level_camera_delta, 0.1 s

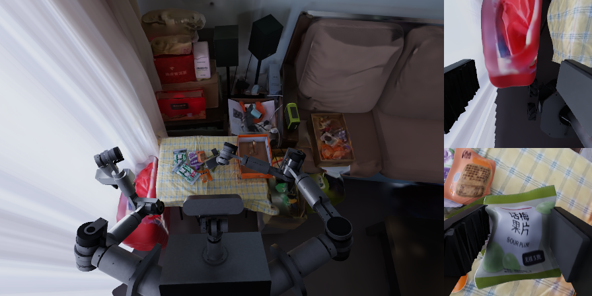R -27 1231 617, -13 86 49, 89 -12 44, 52. L -473 1159 426, -1 100 2, 100 1 2, 72. Camera 1307, 0 88 48, 100 0 0

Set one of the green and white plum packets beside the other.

R526504545500519500496 L500500500
